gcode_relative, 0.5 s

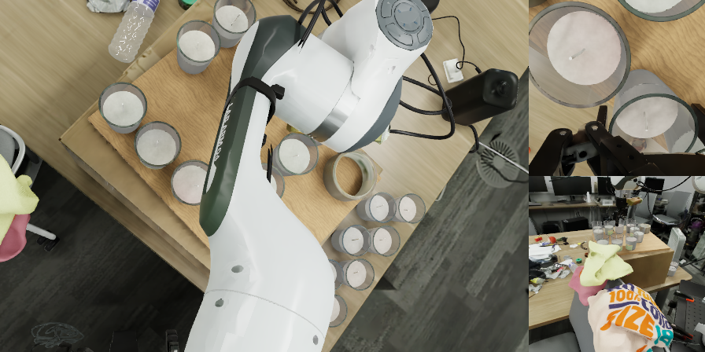R 695 -250 336, 9 0 -100, 5 100 0, 69. Camera 447 12 1114, 12 -25 -96, -1 -97 26

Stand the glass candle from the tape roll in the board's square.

G91 G1 X0.8 Y-0.1 Z-0.2 A0.2 B0.2 C0.0 S28.0
